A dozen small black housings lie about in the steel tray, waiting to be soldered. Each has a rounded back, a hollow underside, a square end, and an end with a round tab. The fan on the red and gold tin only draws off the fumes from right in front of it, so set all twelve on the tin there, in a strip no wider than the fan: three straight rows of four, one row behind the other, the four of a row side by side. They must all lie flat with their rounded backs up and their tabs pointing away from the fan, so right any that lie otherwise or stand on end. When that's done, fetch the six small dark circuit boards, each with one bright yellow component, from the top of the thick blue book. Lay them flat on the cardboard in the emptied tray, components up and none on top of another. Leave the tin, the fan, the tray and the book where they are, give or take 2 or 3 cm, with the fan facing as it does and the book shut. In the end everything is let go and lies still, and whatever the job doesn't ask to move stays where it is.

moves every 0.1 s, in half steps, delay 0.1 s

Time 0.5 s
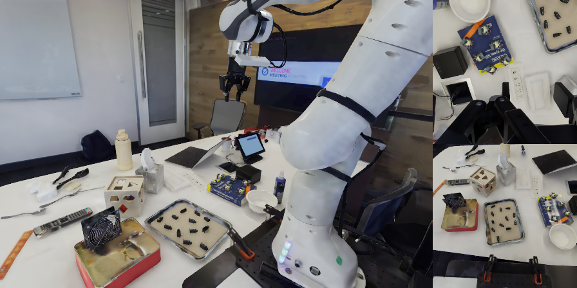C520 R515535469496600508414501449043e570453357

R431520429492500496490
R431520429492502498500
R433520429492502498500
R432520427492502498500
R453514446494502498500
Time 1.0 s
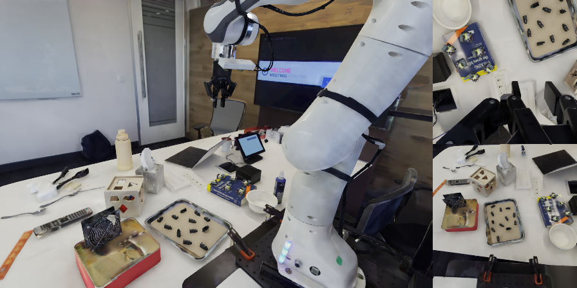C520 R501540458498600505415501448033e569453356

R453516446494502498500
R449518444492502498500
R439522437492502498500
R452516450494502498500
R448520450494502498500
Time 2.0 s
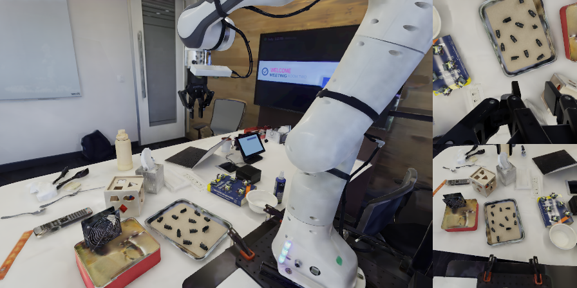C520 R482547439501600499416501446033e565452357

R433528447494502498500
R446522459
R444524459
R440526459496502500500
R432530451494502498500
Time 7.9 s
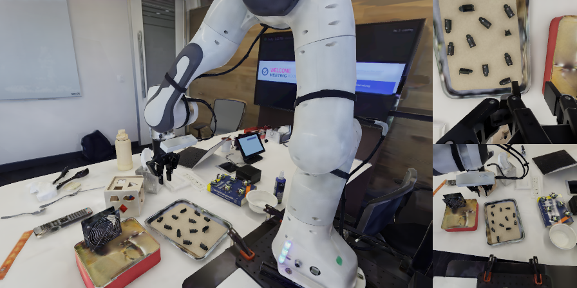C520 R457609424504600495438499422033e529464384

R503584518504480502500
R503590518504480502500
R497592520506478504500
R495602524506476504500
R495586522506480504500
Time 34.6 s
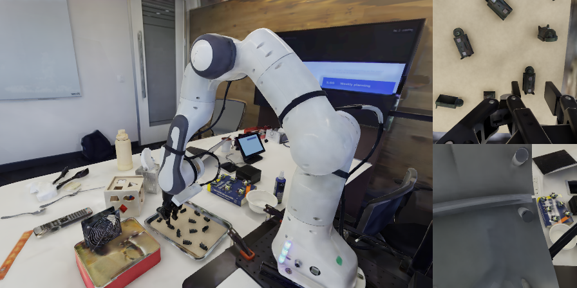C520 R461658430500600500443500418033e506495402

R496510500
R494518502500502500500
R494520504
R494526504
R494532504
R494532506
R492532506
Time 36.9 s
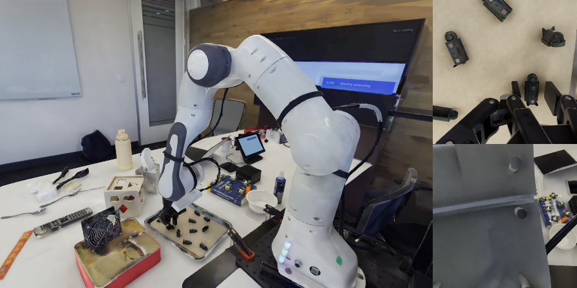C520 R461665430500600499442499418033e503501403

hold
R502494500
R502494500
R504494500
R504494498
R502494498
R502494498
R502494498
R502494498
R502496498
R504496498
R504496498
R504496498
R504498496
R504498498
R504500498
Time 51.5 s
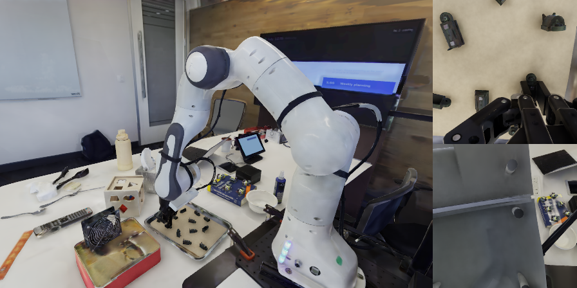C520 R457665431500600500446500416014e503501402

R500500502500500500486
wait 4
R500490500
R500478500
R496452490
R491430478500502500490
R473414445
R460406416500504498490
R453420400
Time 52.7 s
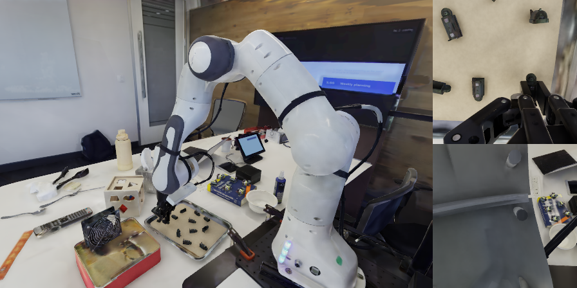C520 R453655427500600499446499416014e504495399

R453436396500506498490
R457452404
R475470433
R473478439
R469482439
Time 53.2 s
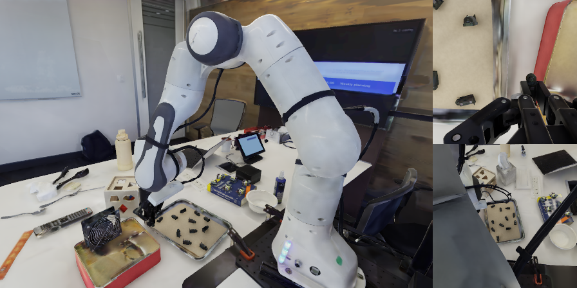C520 R444646410500600498445499417014e503487387

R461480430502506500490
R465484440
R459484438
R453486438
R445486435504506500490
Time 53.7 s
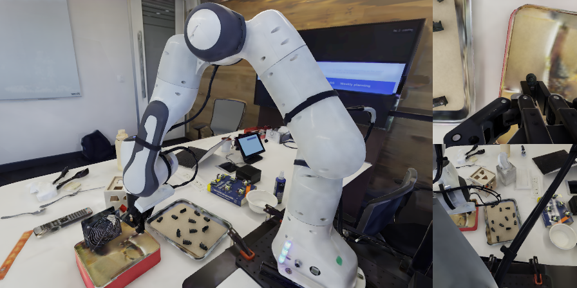C520 R438643397500600498444498417014e501486380

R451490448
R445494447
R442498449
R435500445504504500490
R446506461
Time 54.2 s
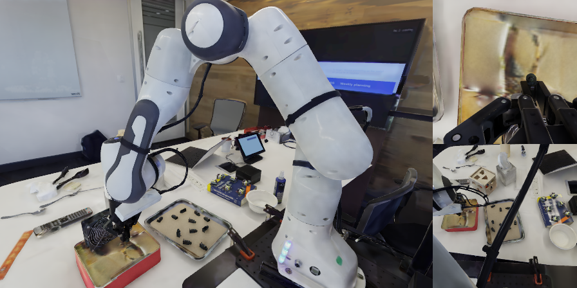C520 R429640384500600498443498418014e499486374

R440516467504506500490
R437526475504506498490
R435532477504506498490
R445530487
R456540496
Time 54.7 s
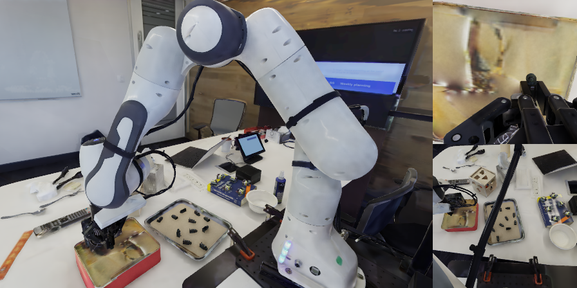C520 R421640377501600498442498419014e496488370

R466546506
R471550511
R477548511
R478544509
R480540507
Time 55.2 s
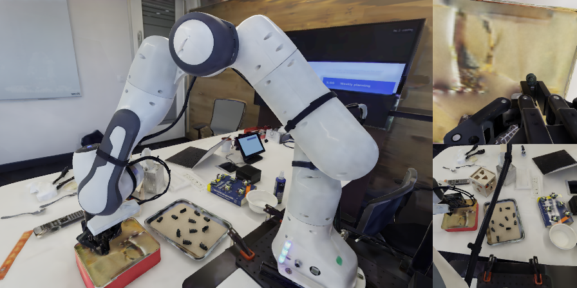C520 R418646377501600498441499419014e493493369

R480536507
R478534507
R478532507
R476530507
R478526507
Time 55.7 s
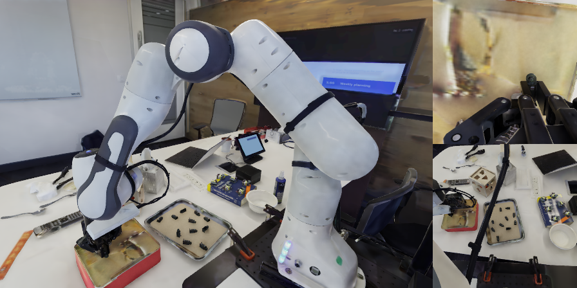C520 R418649377502600498441499419014e492496369

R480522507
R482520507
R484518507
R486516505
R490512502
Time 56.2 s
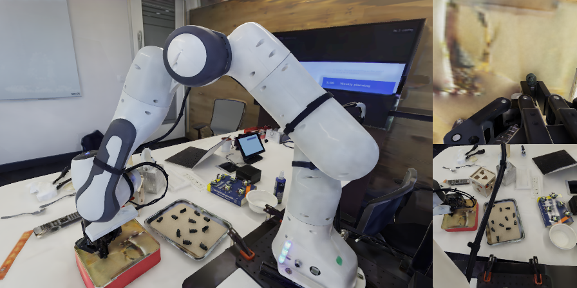C520 R416650378502600499441500419014e490498369

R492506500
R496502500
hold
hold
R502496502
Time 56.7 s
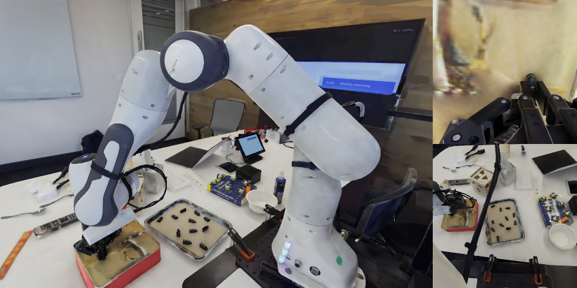C520 R415652378501600500441500420014e490499368

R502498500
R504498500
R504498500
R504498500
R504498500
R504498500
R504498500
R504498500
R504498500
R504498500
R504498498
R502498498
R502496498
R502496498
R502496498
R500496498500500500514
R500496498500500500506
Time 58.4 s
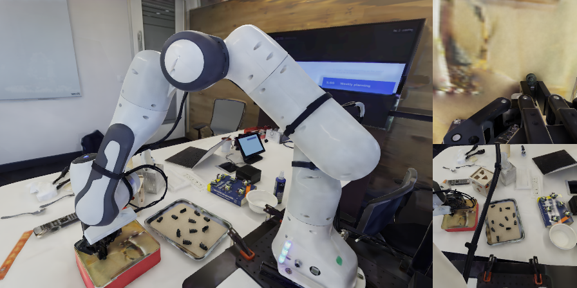C520 R415652378501600500440500420014e490499368

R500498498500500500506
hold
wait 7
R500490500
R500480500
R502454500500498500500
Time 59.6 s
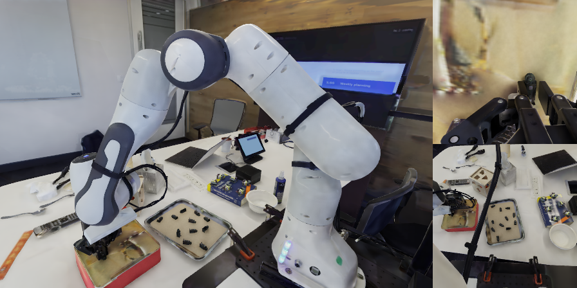C520 R415651378500600500440500420019e491497368

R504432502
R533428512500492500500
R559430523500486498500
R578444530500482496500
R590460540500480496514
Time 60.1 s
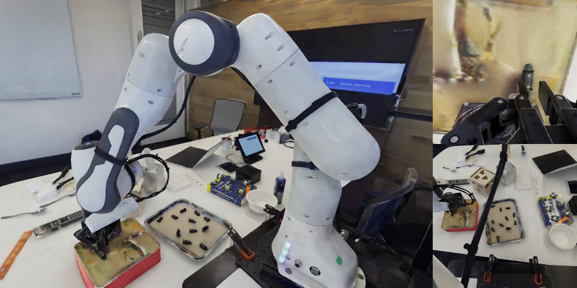C520 R419641380499600500443499418019e495490369

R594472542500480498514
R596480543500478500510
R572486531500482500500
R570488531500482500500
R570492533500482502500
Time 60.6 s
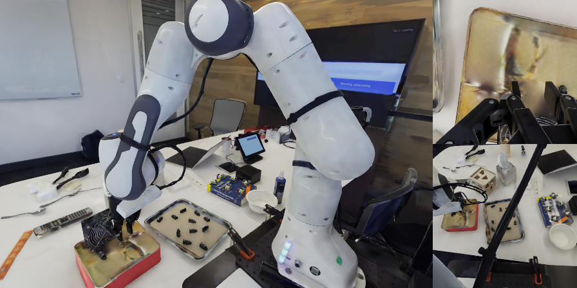C520 R434638387501600499450500413033e502482374

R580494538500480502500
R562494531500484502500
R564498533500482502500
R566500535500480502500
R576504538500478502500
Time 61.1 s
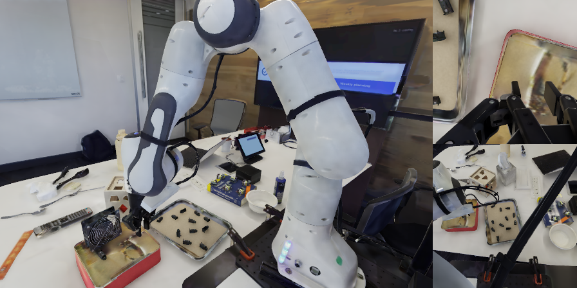C520 R447638393501600499457500410033e506479378

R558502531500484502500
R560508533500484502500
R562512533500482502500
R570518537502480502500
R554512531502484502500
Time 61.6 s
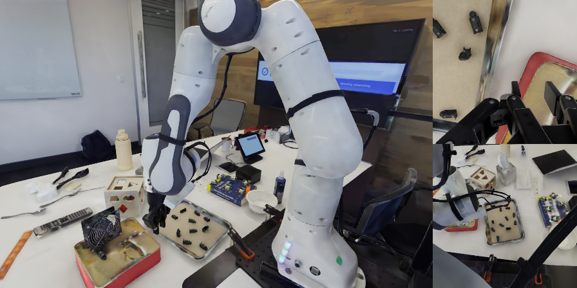C520 R460641399501600499465499406033e509478383

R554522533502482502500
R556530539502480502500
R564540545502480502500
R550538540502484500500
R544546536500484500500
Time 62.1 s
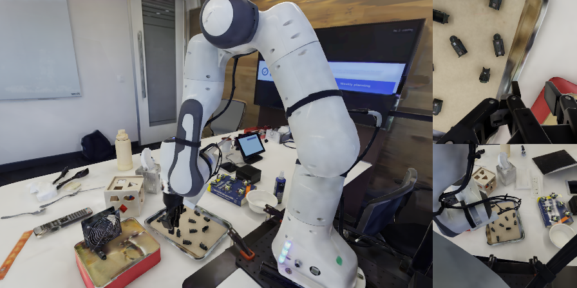C520 R472645404501600499472499404033e510479388

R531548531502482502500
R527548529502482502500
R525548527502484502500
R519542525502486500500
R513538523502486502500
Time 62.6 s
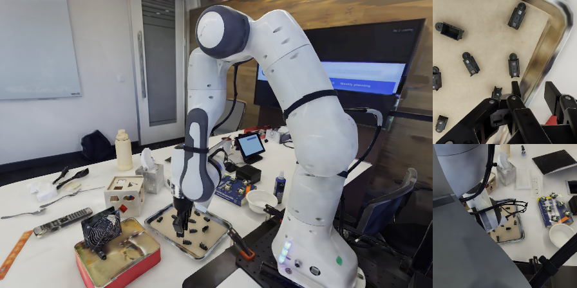C520 R478651406501600499479499402033e509484393

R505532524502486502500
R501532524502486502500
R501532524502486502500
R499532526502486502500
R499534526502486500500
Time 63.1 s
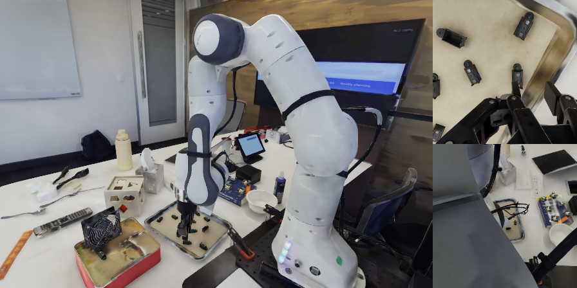C520 R481655406501600499484499401033e507487395

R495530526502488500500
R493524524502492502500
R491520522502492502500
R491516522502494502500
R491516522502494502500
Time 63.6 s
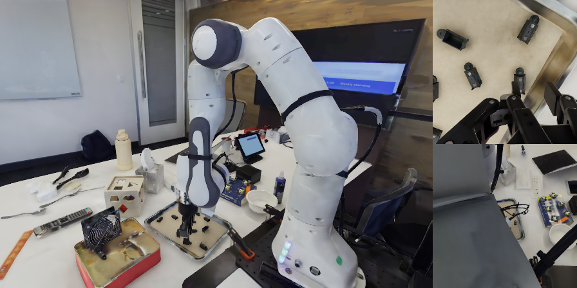C520 R481656407501600498486499401033e506489396

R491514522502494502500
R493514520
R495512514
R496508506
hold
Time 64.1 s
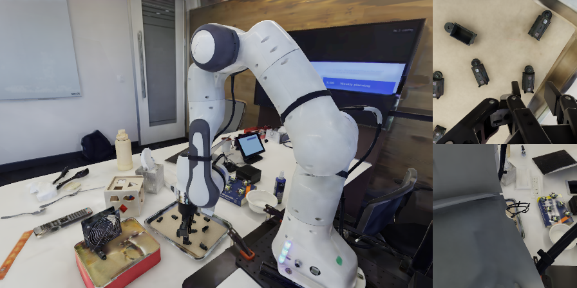C520 R480658410500600499489499401033e506490397

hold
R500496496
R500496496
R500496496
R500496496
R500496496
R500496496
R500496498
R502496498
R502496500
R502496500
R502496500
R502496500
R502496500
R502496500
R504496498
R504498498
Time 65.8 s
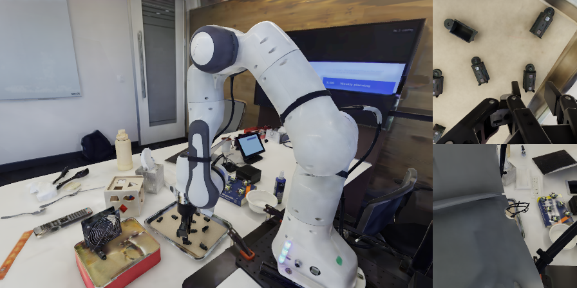C520 R480658410500600499489499401033e506491398

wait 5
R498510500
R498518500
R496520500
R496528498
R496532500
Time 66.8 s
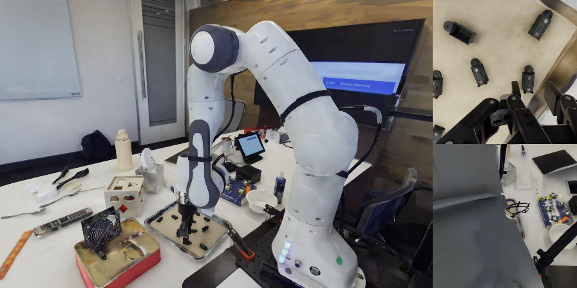C520 R480658409500600499489499401033e506491398

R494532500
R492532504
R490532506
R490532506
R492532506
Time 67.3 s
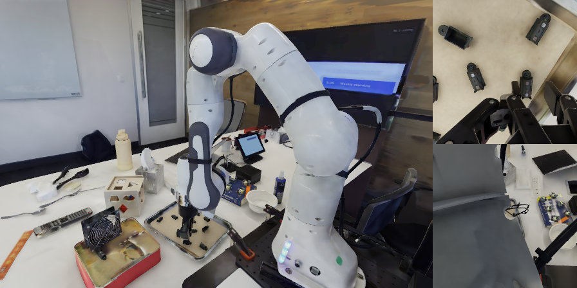C520 R481660408501600499489499401033e505492398

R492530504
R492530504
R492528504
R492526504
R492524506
